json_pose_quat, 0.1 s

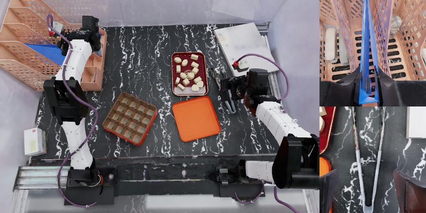R 359 -291 70, 67 18 -72, 26 -97 -1, 86. L 513 433 157, 17 94 -30, 99 -16 5, 17. Camera -10 23 894, 34 0 -94, -1 -100 -1
{"right": {"position": [0.359, -0.291, 0.070], "rotation": [0.052, -0.919, -0.118, -0.373], "gripper": 0.086}, "left": {"position": [0.513, 0.433, 0.157], "rotation": [0.366, -0.605, -0.533, -0.464], "gripper": 0.017}}

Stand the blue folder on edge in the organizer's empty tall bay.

{"right": {"rotation": [0.052, -0.919, -0.118, -0.372]}, "left": {"position": [0.511, 0.434, 0.144], "rotation": [0.379, -0.605, -0.527, -0.461], "gripper": 0.000}}
